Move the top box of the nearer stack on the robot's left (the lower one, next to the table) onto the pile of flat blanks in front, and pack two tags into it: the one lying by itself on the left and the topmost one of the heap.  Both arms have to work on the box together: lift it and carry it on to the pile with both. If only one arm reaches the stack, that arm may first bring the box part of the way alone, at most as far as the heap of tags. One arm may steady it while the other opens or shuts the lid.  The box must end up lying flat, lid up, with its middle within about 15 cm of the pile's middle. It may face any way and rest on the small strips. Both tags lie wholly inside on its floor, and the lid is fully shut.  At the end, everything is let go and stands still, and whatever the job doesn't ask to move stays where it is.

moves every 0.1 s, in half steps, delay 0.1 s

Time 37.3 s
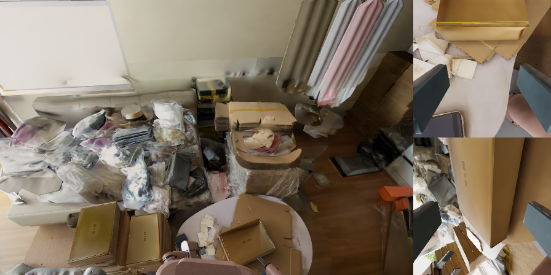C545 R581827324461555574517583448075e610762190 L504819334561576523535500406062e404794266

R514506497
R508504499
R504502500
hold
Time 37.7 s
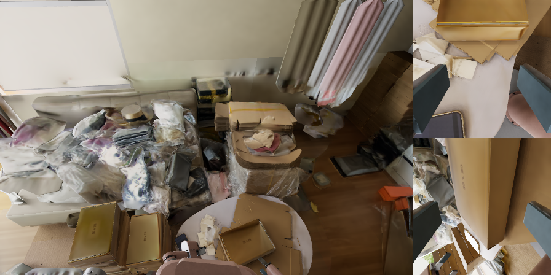C545 R582828324462556574519583447075e610762190 L504819334561576523535500406062e404794266

hold
hold
hold
hold
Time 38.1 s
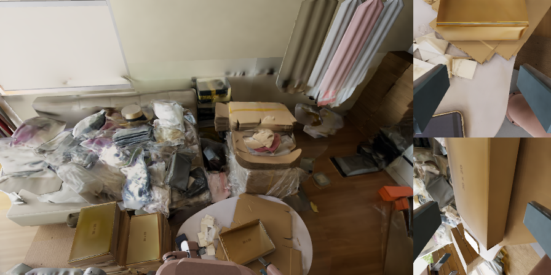C545 R582828324462556574519583447075e610762190 L504819334561576523535500406062e404794266

hold
hold
hold
hold
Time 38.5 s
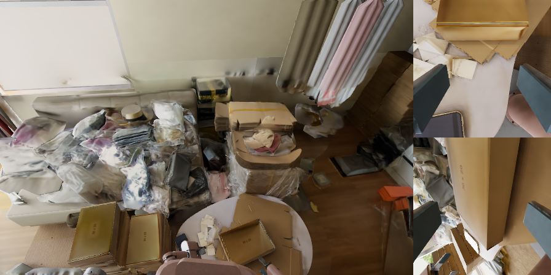C545 R582828324462556574519583447075e610762190 L504819334561576523535500406062e404794266

hold
hold
hold
hold
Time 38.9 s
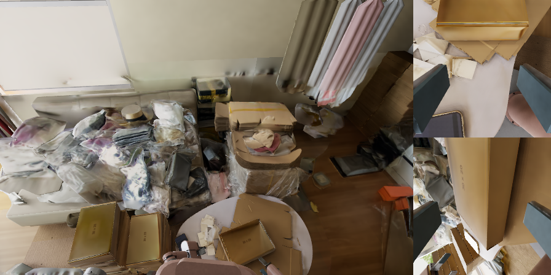C545 R582828324462556574519583447075e610762190 L504819334561576523535500406062e404794266

done
